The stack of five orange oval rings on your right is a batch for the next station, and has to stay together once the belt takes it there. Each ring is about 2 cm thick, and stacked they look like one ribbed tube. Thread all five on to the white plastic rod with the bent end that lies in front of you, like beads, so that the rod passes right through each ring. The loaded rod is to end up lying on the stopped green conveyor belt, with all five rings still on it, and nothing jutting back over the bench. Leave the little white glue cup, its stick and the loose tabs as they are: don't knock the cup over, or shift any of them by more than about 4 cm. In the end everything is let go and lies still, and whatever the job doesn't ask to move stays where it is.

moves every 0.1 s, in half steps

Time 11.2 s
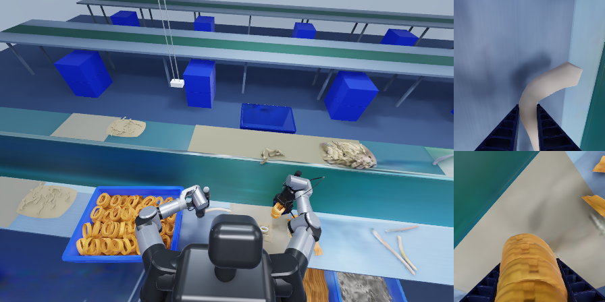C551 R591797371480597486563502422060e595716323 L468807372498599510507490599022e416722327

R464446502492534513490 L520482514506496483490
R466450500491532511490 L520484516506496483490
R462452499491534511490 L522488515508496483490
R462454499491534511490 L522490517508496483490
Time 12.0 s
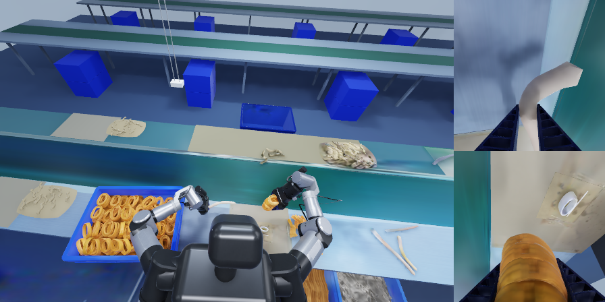C551 R574776371457590489514495401060e605713316 L478802379522595520499480598022e411724322

R456460499491532511490 L521494520506494483490e496520482
R456458503491532511490 L523494519506494483490
R456458503493532511490 L521494520508496483490
R456458505493534511490e527488473 L522494517508496483490
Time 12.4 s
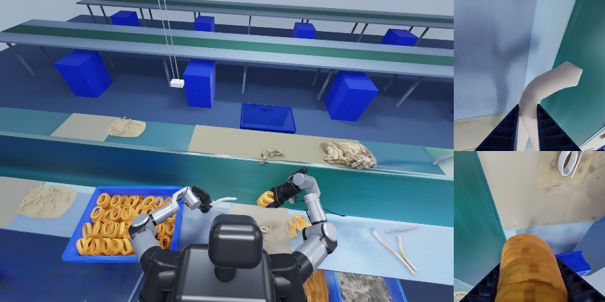C551 R565767372448585496489488401060e609713311 L483801383533591526493475597022e410727319

R454458506491534511490e525486475 L520494518506496483490
R456462503491532509490 L520494518506496483490
R452462504491532511490 L518492518506494483490
R452460506492532513490 L520490518506494483490
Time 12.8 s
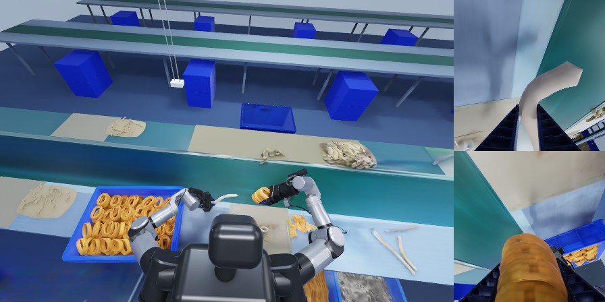C551 R555759373441581504465479409060e613712306 L488799386543584531487472595022e410730317

R453460508491532511490 L520488518506496483490
R455460510493534511490 L518488516506496483490
R455458512493534511490 L516486518506494485490
R455460512491532511490 L516484516506494483490
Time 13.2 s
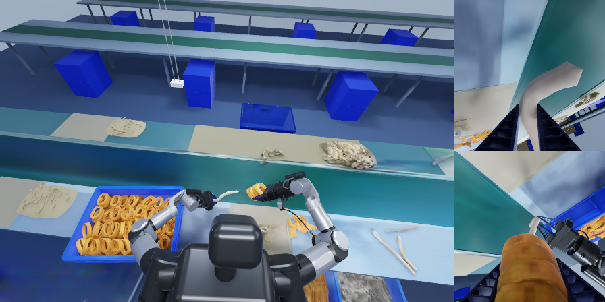C551 R546750376437576515444469423060e616711303 L492796389552577536481469593022e410732315

R444452519493532511490 L523466519506496483490
R434444524493532511490 L525454523506496485490
R437442526493532511490 L525442521508496483490e503510492
R445450527493532511490 L520442512508496481490e498512486
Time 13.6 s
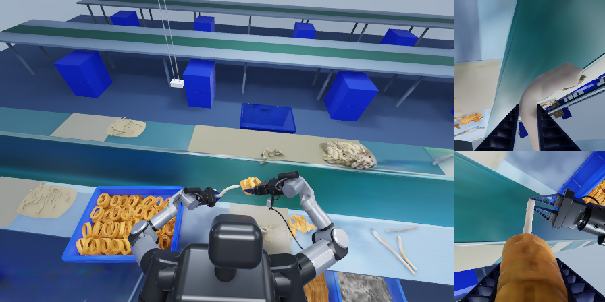C551 R534739381437572527429459444060e615708305 L497787393560568542474467591022e410734314

R458464521495526509490 L509458505504496485490
R470474516497520506490 L502466504505498489490
R483486508498508504490 L500480504503498494490
R492494501 L498494502
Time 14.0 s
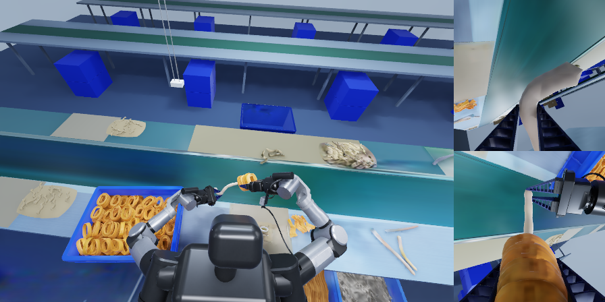C551 R529735384437571532424454453060e614707308 L498781394564563544471467590022e409734312

hold
hold
hold
R490512503
R481526506
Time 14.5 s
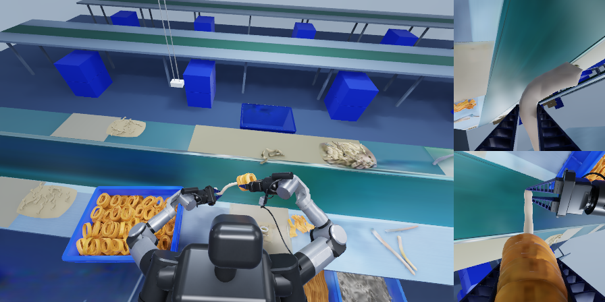C551 R528737384437571532425454453060e613708308 L498781394564563544470467590022e408734312

R471544508
R467552508500498502490
R463556507
R461558509
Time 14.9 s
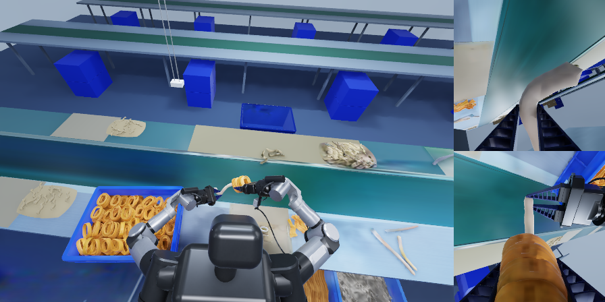C551 R521747386436570532425454452060e609714311 L498781394564563544470467590022e408734312

R470540506
R471540508
R463548515
R468538506
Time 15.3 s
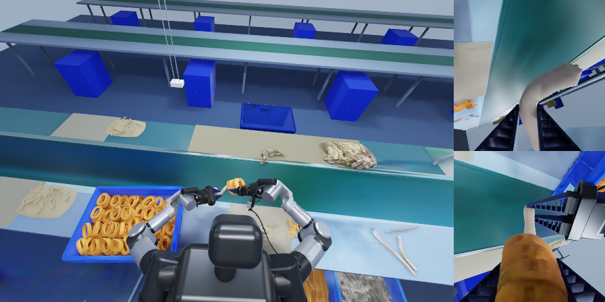C551 R514756388436570532425454452060e604720313 L498781394564563544470467590022e408734312

R473532509
R465540514
R461546513
R465540512
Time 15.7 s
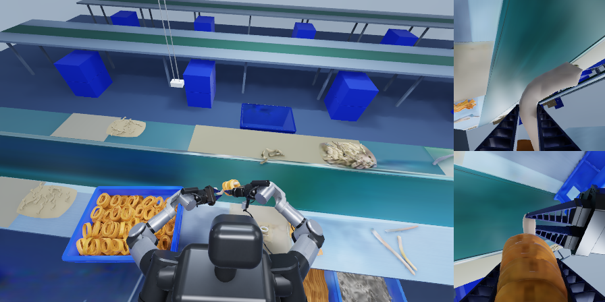C551 R507765391436570532425454452060e598724315 L498781394564563544470467590022e408734312

R471532514
R477526511
R481520508
R485516506
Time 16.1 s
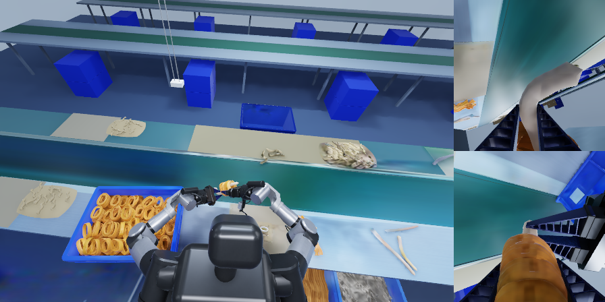C551 R503770392436570532425454452060e594727317 L498781394564563544470467590022e408734312

R491506505
R493506505
R491506505e488512499
R490508503
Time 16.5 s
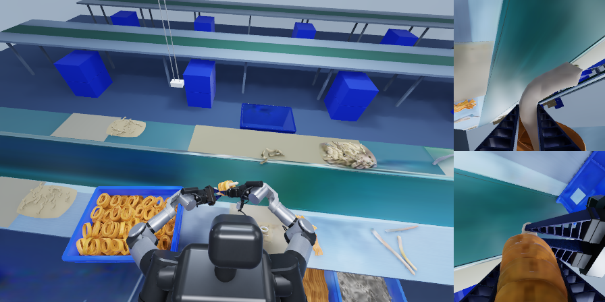C551 R501771393436570532426454452060e592729318 L498781394564563544470467590022e408734312

R493510505
R493510505
R492508503
R494504503
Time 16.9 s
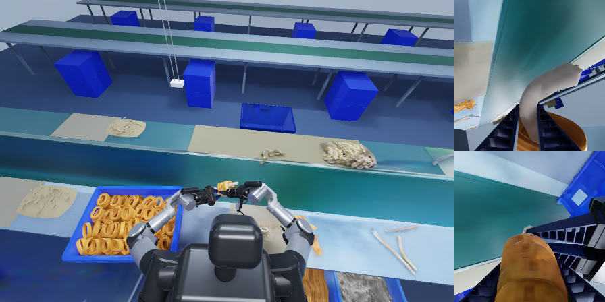C551 R500773394436570532425454452060e590730318 L498781394564563544470467590022e408734312

hold
hold
hold
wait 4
R500500500502500500528
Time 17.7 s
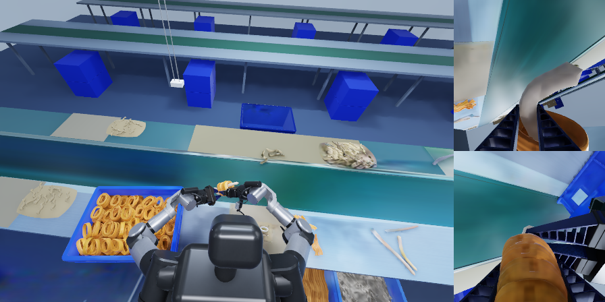C551 R500773394436570532425454452062e590730318 L498781394564563544470467590022e408734312

R500500500502500500528
R500500498500500500523
R502502498498500500505
hold
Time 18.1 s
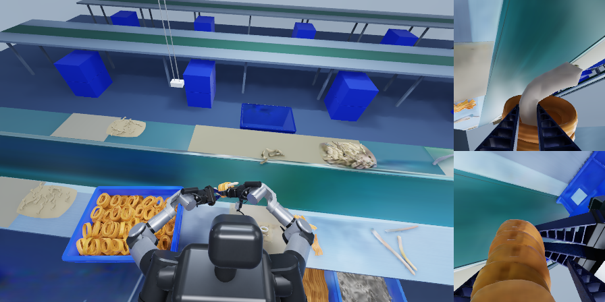C551 R499773394436570532426454452087e590730318 L498781394564563544470467590022e408734312

hold
hold
R521480489
R540460479
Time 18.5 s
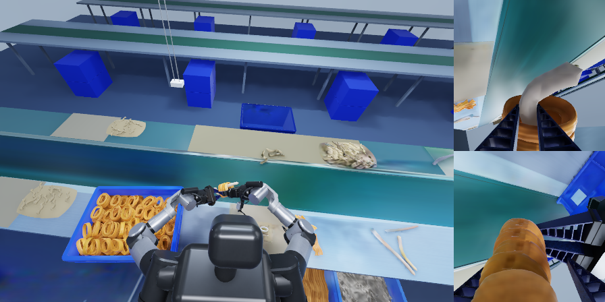C551 R503771393436570532425454452087e593729317 L498781394564563544470467590022e408734312

R528466484
R526468483
R537458475
R545450476
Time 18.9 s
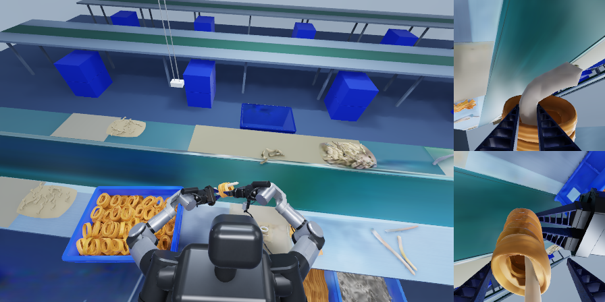C551 R510763388436570532425454452087e600725313 L498781394564563544470467590022e408734312

R526468483
R526470483
R537460473
R547450474
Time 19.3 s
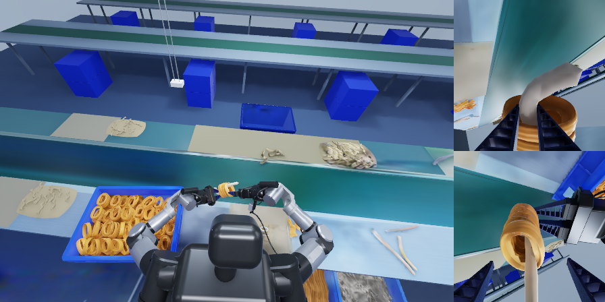C551 R518755384436570532425454452087e607720309 L498781394564563544470467590022e409734312

R526470483
R526470485e518492480 L497504506501500506490
R537460475e527484473 L494508513503500512490
R547452474 L494512517504500514490
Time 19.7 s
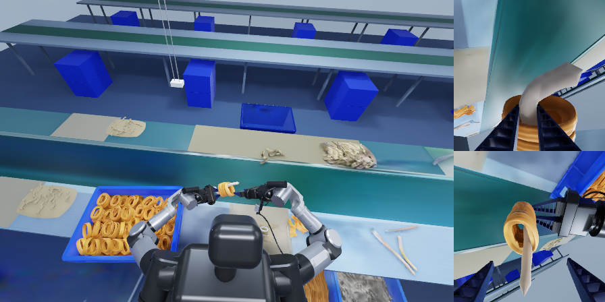C551 R525747380436570532426454452087e613716304 L497782396560566545472464589022e409733313

R528472482 L497510508501498508490
R521478487 L490516519504498518490
R524474483 L484526530508498531490
R517482490 L483526538510498533490
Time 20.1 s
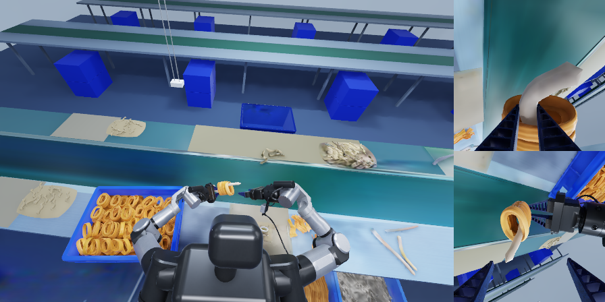C551 R530742377436570532425454452087e616712300 L494786401548572550477455587022e413733317

R503496496 L482528536508498533490
L480532535508498533490
L482532534510498533490
L480536533508498535490
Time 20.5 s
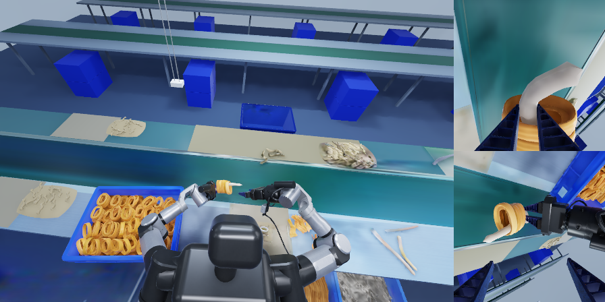C551 R531742376436570532425454452087e617712300 L490792409528578556489445583022e421732323

L484536532508498535490
L482538532508496535490e556512515
L481542528508496535490e560514511
L483548524508496531490
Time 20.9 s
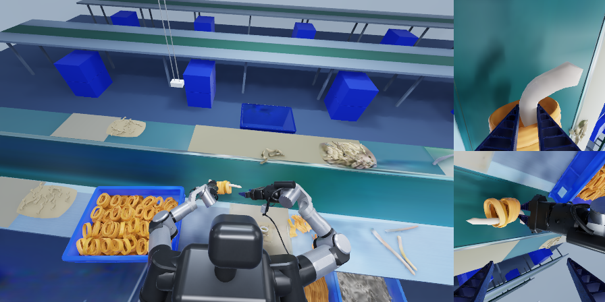C551 R531742376436570532426454452087e617712300 L486799416507578562502438578022e432734326

L486548520507498525490
L488542514504498520490
L491534511502498514490
L495528507501500508490
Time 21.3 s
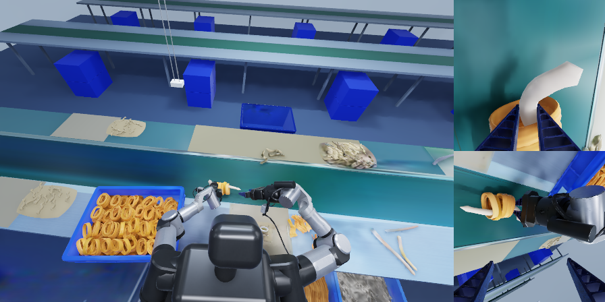C551 R531742376436570532426454452087e617712300 L485807418497576564509436576022e441735327

L495524505
L494522503500500504490
L496518502
L496514502500498504490
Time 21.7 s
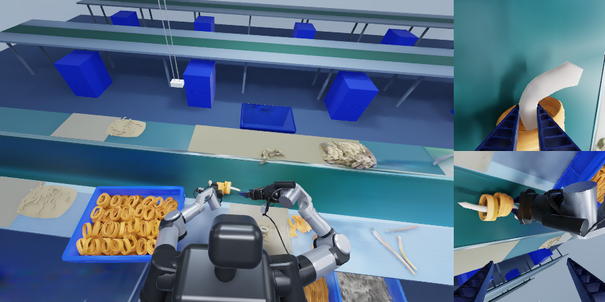C551 R531742376436570532426454452087e617712300 L485811419495576565511436576022e443736327

L494512503
L498512500
L494514501
L496512500500500504490
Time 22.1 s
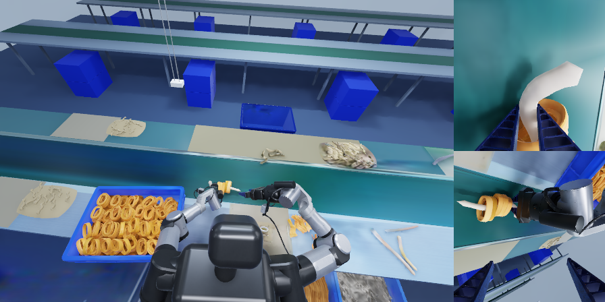C551 R531742376436570532426454452087e617712300 L484813420494576565511436576022e445736327

L496508500
L498504500
L496502498
hold
